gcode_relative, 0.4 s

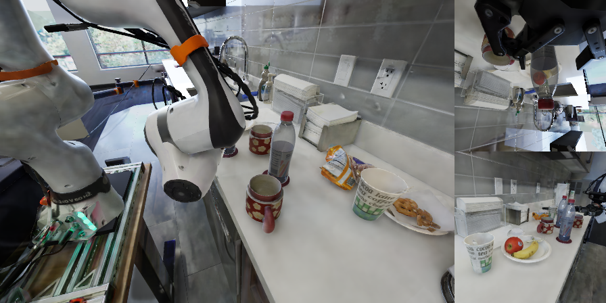R 414 106 165, 39 92 -4, -92 39 0, 88. Camera 316 -445 412, 17 81 -56, 97 -22 -4

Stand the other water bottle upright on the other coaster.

G91 G1 X-0.1 Y0.3 Z0.4 A0.0 B0.0 C0.0 S88.2
